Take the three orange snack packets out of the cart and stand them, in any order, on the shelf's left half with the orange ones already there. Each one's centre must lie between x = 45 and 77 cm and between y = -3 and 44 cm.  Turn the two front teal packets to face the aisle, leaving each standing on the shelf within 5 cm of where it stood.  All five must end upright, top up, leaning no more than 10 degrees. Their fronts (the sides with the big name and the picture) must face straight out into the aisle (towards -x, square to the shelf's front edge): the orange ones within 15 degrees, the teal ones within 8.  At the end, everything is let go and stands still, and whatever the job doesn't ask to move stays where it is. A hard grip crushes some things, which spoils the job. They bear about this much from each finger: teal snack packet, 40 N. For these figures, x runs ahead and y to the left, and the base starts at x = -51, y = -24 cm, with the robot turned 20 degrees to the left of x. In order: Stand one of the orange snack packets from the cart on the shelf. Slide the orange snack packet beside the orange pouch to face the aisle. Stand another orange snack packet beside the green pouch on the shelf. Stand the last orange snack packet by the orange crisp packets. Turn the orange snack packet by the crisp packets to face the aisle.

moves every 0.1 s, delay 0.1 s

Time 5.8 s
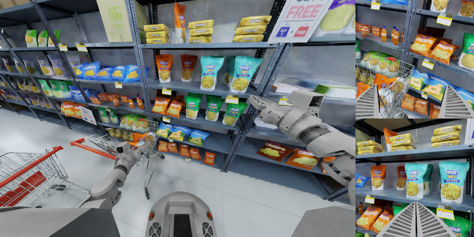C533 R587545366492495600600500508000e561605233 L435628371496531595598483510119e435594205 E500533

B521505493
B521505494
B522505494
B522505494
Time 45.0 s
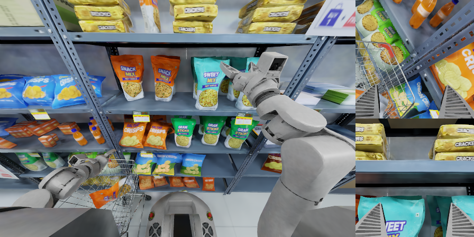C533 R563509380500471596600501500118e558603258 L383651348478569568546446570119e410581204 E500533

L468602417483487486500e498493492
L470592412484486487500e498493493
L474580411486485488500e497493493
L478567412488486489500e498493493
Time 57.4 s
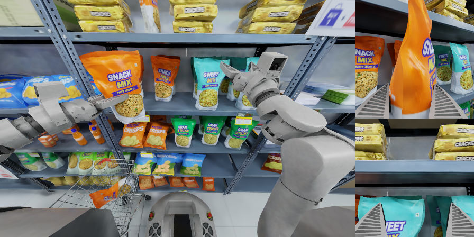C533 R563509380500471596600501500119e558603258 L436537358549497587587499451077e390546198 E500533

hold
hold
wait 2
L508501512500504501490
L517503525500508501490
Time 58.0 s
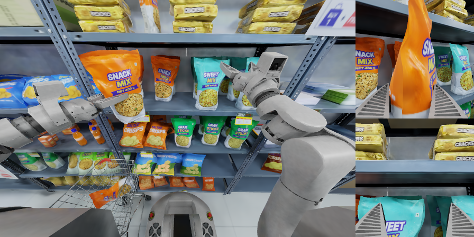C533 R563509380500471596600501500119e558603258 L436537359550496587587500450077e389546200 E500533

L517500524500508501490
L518496524501509501490
L520496527500510501490
L517495524500508501490
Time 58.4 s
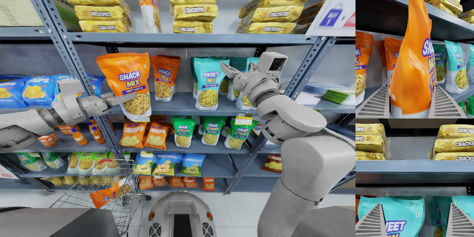C533 R563508380500471596600501500119e558603258 L443539369560498580580500440077e382543215 E500533

L519494524501509500490
L522496527501510500490
L517493523501508501490
L519491522501509501490
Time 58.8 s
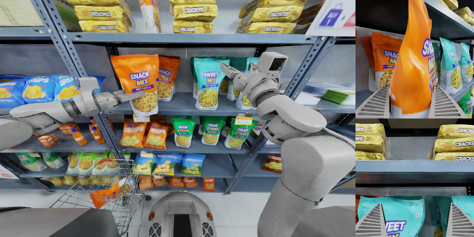C533 R563508380500471596600501500119e558603258 L450540379569499572572500431077e378537233 E500533

L524495524501512500490
L517492519502508500490e503480541
L512488514503505501490e504486528
L512485512502506500490
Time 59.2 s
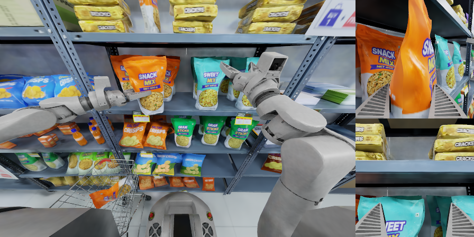C533 R563508380500471596600501500119e558603258 L457542386578499563563500422077e378528249 E500533

L511485512502506500490
L510480512504505501490
L513481513504506501490e500527520
L516481514503507500490e502541524
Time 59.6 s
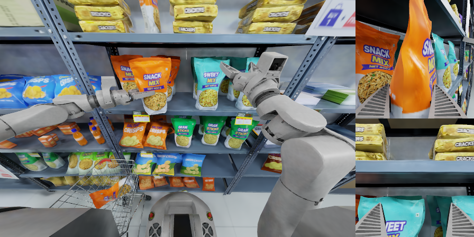C533 R563508380500471596600501500119e558603258 L462543390583500556556500417077e379528260 E500533

L522484519501510497490
L526488520501512498490
L522484518502509498490
L518486514502506498490
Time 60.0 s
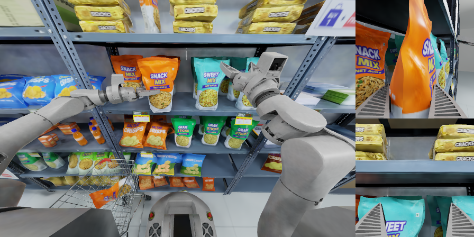C533 R563508380500471596600501500119e558603258 L470542396590500544544501410077e382541273 E500533

L515495511501506499490
L513498509500505499490
L510496508500503498490
L509498506499503499490
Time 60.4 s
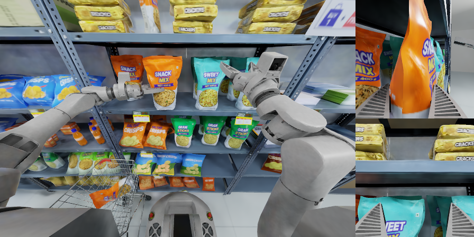C533 R563508380500471596600501500119e558603258 L475541400593499537537502407077e387544283 E500533

L506500503
L504499503
L503502502
L504504502
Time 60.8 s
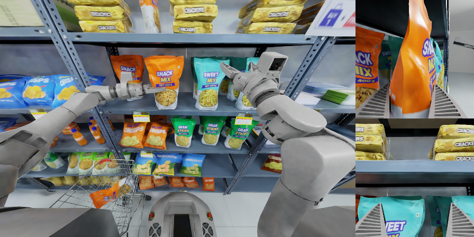C533 R563508380500471596600501500119e558603258 L477541402594498535535502406077e389544286 E500533

L504503502
L504503502
L503502502
L502501502
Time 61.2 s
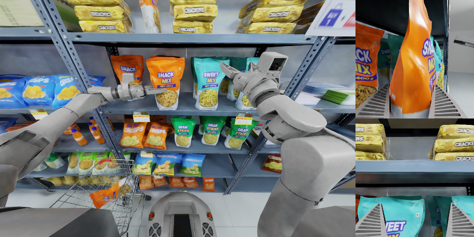C533 R563508380500471596600501500119e558603258 L479543402594499535535501406077e389545287 E500533

L501501501
hold
hold
L501501501500500500536
L501501501500500500536
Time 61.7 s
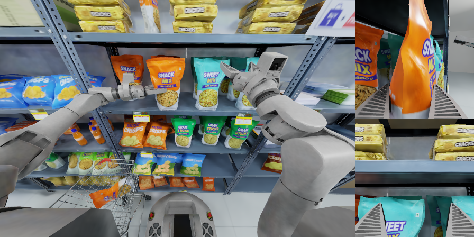C533 R563508380500471596600501500119e558603258 L479543403594498535535501406083e390545287 E500533

L500501501500500500523
hold
hold
hold
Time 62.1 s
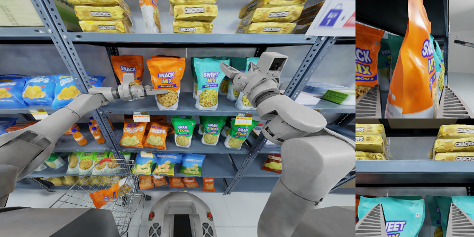C533 R563508380500471596600501500119e558603258 L479543403594498535535501406111e389545286 E500533

hold
L489492493500497500500
L477483487500494500500
L470482483499493500506
L470486483498493500506
L471487483498492501506
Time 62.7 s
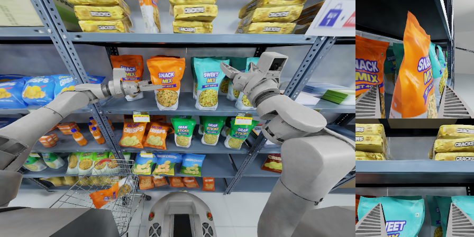C533 R563508380500471596600501500119e558603258 L470534398591497542542503409115e384541277 E500533

L471488483498492501500
L484497489498496501500
L495507496e499502493
L500503499e500508499
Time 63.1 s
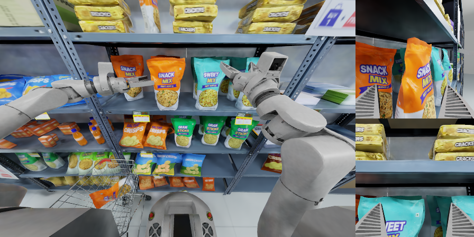C533 R563508380500471596600501500119e558603258 L462529393587498550550502413119e380534266 E500533

L501504499
L501503499
hold
hold
